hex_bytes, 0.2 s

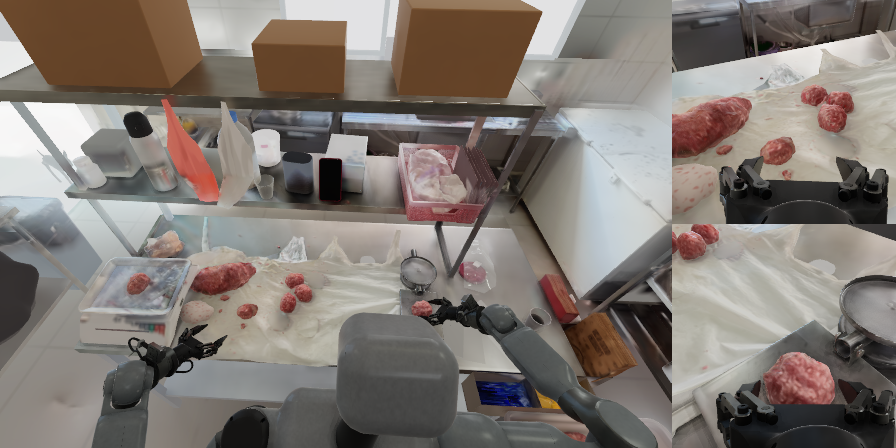R 359 1087 591, -53 70 49, 68 0 73, 88. L -385 953 436, 36 56 74, 90 1 -44, 83. Camera 1145, 1 72 70, 100 -1 0

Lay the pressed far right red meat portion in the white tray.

7FA7FA8318008008000008008008008008008000FF
